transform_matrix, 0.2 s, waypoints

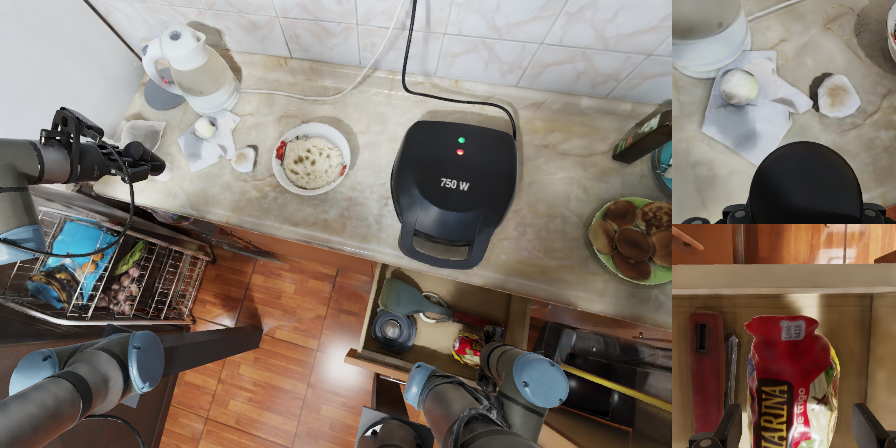R 255 -524 -104, 0 0 -100, -100 0 0, 74. L 478 325 200, 47 -17 -87, -34 -94 0, 48. Camera 294 -250 814, 22 18 -96, 25 -96 -13
right matrix: -0.002 -1.000 -0.004 0.255 -1.000 0.002 0.002 -0.524 -0.002 0.004 -1.000 -0.104; gripper: 0.074
left matrix: 0.817 -0.337 0.469 0.478 -0.290 -0.942 -0.171 0.325 0.499 0.003 -0.867 0.200; gripper: 0.048

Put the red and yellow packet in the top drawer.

right matrix: -0.004 -1.000 -0.002 0.255 -1.000 0.004 0.002 -0.524 -0.002 0.002 -1.000 -0.088; gripper: 0.075
left matrix: 0.816 -0.338 0.469 0.478 -0.292 -0.941 -0.171 0.325 0.499 0.003 -0.867 0.200; gripper: 0.008
